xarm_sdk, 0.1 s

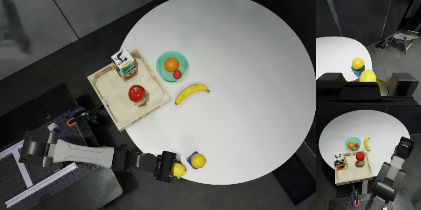R 439 -338 169, 69 -59 -42, -63 -77 4, 48. Camera 394 -290 1123, 11 21 -97, 87 -49 -1
arm.set_servo_cartesian([438.7, -338.0, 169.4, 174.2, -65.3, -34.2])
arm.set_gripper_position(553)

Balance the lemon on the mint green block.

arm.set_servo_cartesian([440.1, -340.0, 165.9, 173.5, -66.8, -33.5])
arm.set_gripper_position(502)
